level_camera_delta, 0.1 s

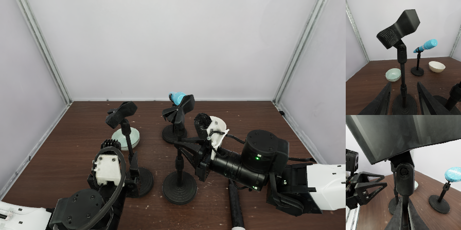R 19 340 302, -85 5 52, 52 0 85, 11. L -119 365 284, 6 1 100, 100 3 -6, 52. Camera 581, 0 63 77, 100 0 0

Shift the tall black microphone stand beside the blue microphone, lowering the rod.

R500496500502500502489 L500500500500500500499
